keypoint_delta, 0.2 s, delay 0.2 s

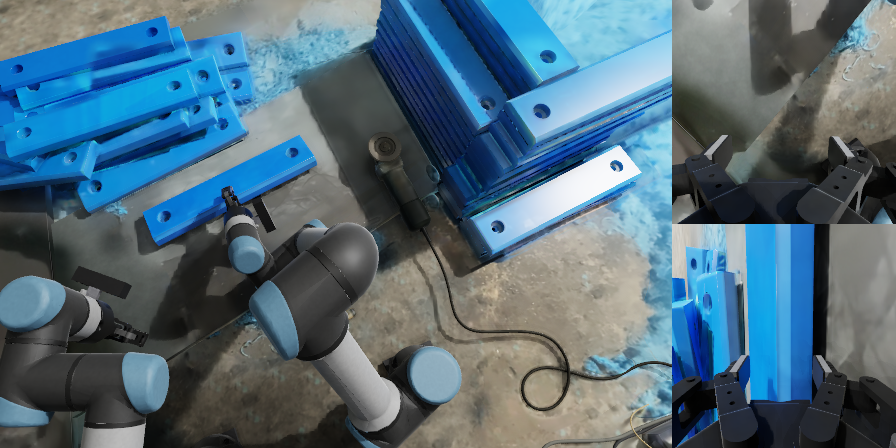R -279 1152 473, -28 62 73, 30 78 -54, 56. L -420 903 96, 0 100 -2, 95 -1 -32, 85. Camera 1209, 0 94 33, 100 0 0

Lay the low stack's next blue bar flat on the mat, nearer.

R518412500509543482522527455
